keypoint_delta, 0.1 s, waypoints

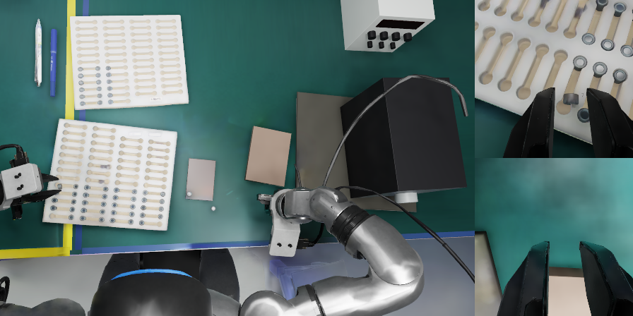R 215 789 36, 0 100 -1, -100 0 8, 18. L -223 804 78, 69 70 19, 27 -1 -96, 19. Camera 846, 17 97 17, 98 -17 0

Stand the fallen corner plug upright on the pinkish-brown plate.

R501500499503500500494500502 L501511499502499496500499505
